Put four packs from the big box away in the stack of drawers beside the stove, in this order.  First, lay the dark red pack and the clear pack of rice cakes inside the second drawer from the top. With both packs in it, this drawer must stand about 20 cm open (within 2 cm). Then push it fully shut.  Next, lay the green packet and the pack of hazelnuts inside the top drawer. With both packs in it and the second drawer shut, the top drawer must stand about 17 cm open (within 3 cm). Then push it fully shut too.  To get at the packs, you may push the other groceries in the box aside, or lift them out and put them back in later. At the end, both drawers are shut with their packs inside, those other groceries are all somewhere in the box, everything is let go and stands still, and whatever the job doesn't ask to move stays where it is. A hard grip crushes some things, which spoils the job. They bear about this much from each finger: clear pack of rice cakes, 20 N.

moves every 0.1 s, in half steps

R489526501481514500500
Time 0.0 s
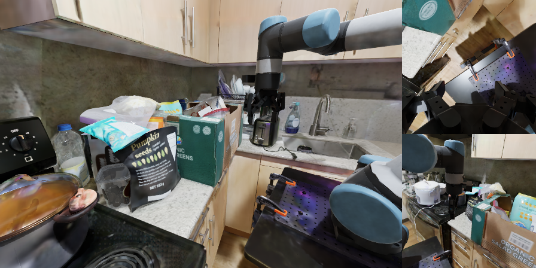C519 R554539387502600497595499531085

R480550502461528501500
R472574503444542502500
R465588505434552502500
R461596503427558502500
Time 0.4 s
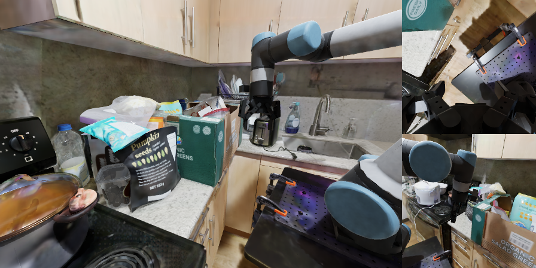C519 R551547388499597477599504516085

R458598505423560503500
R460600505421560502500
R463602504420560504500
R466602501420560504500
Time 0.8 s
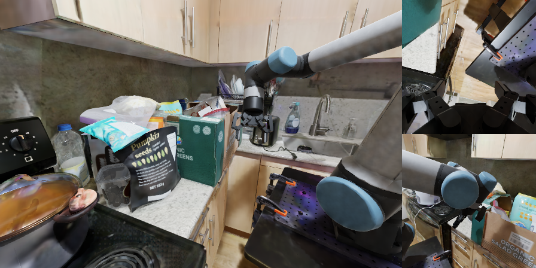C519 R546558389489585449599507490085

R470602500421562502500
R473612497416550505500
R476622496412536510500
R483634494409524517500
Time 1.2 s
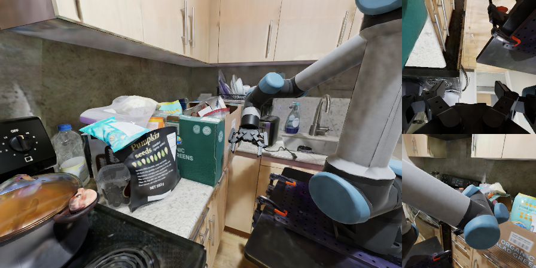C519 R542572389474564427595502468085

R491642490407514523500
R495648490406508527500
R498650489405506529500
R492652493412508529500
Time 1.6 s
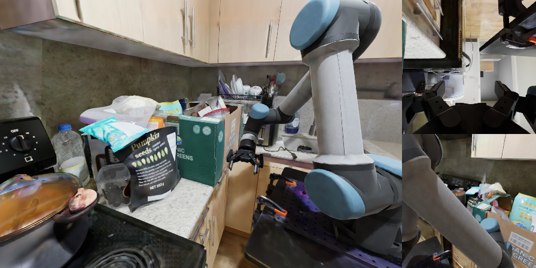C519 R541589388466529410593498464085

R484654499419512527500
R468658506433520521500
R456662512445526517500
R442664516456532512500
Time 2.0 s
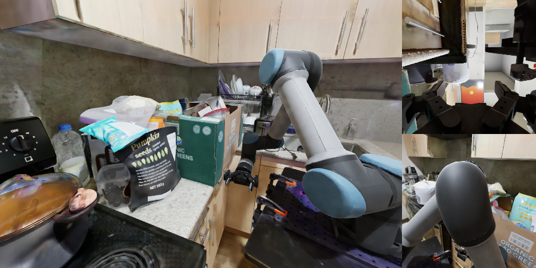C519 R537608389459498409591496459085

R432664519463534508500
R423644509470542507500
R416624498477546507500
R408598483481554506500
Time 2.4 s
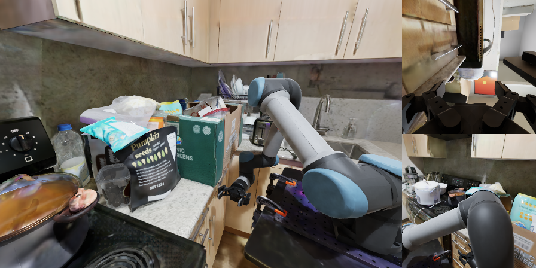C519 R528626391444485418583493445085

R404576471485558506500
R426550475490546505500
R450532479493532502500
R472518484496518501500
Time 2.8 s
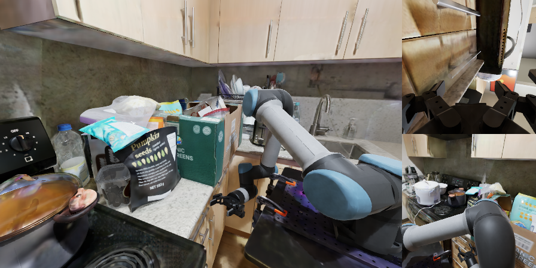C519 R519633389430480432571493430085

R487510489496510499500
R495504490
R499502491
R499500491
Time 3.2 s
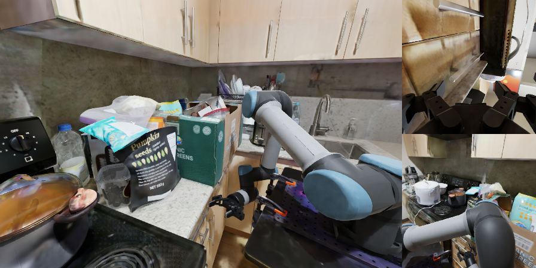C519 R518634388428480434568492427085

R500500494
hold
hold
hold
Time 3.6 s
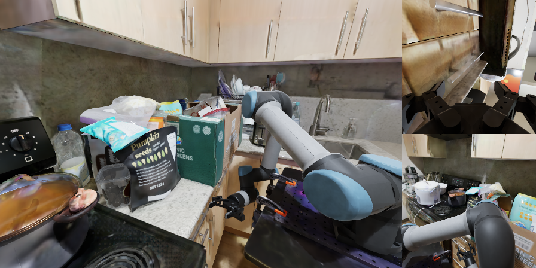C519 R518634387427479434568491427085

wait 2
R498534499502502501500
R496570499
R494604498502506501500
R492626497502508501500
R491636495502510501500
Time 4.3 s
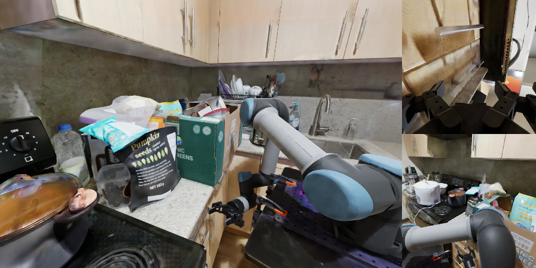C519 R517644387426479436567491426085

R491640495502510501500
R488624492502508501500
R484608490502508501500
R479576486
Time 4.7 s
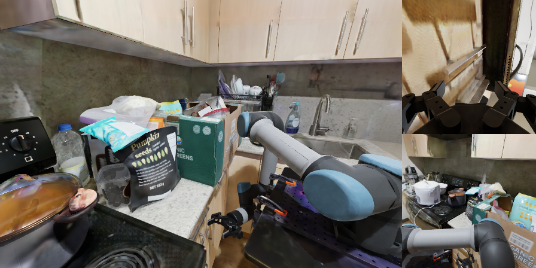C519 R516659386424479438564491424085

R478548484
R474524483
R474510483
R479504486
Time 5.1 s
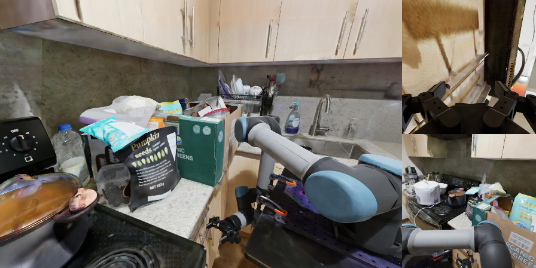C519 R513663384423479439563492423085

R487502489
R492500493
R496500494
R498502495
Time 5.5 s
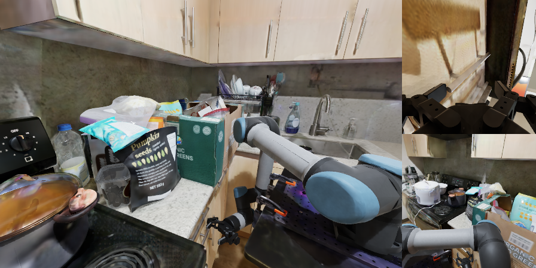C519 R512663383423479439563492423085

R499502497
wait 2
R506504502
R512504508
R519506513
R524508517
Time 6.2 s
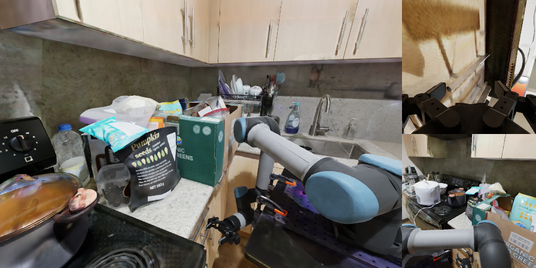C519 R513663384423479439563492423085

R520506515
R515506512
R508504507
R504502506
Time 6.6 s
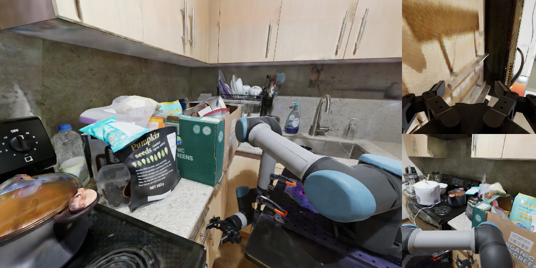C519 R515664385424479439564492423085

R503502503
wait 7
R495498496
R492496493
R489494490
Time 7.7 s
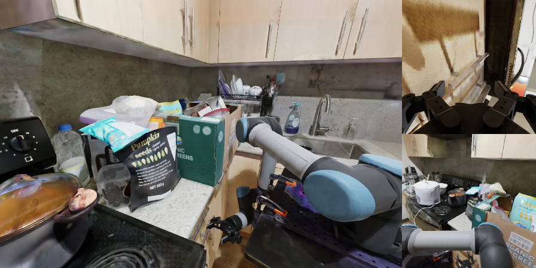C519 R515664385423479439563492423085

R486494487
R484494484
R484492484
R487494487
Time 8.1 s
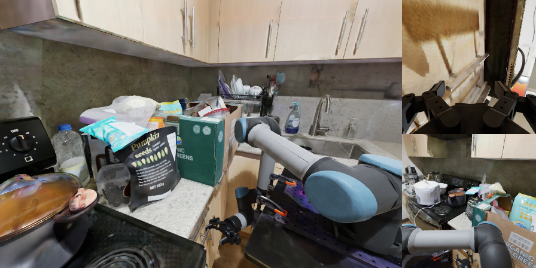C519 R514664383423479440563491423085

R491494490
R493496495
R494496498
R496496499
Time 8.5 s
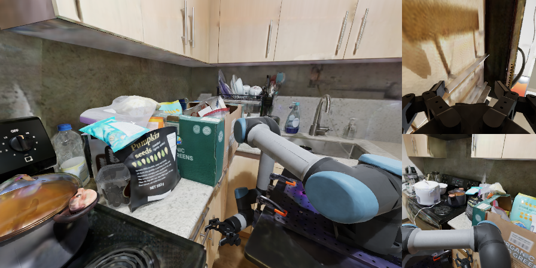C519 R513663382423479440563491423085

R496496501
R497496501
R497496501
hold
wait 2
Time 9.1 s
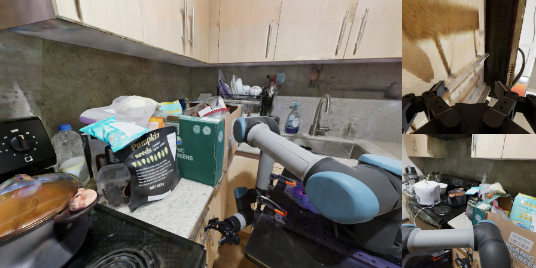C519 R513663382423479439563492423085

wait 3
R507502498497496501500
R511502498497494503500
R522502497495490502495
R528502499494486504495
R537504502490482503482
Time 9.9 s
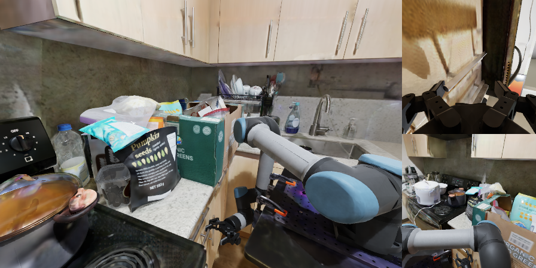C519 R514662382426478437566492426083

R544506507488478504482
R552508508485476506471
R559510508485476507472
R563508501485480507475
